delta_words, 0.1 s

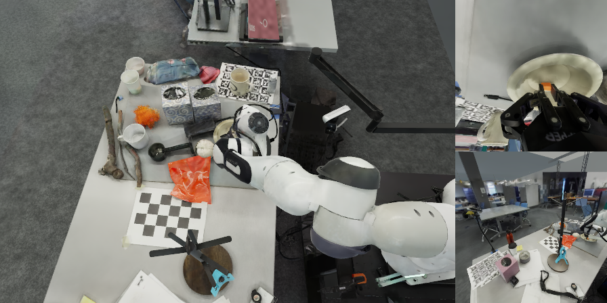R 23 1059 623, -22 89 41, -88 0 -48, 21. Camera 1085, 1 89 46, 100 -1 0

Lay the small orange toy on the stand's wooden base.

R right 8 up 38 near 19 tipaway 0 close 21
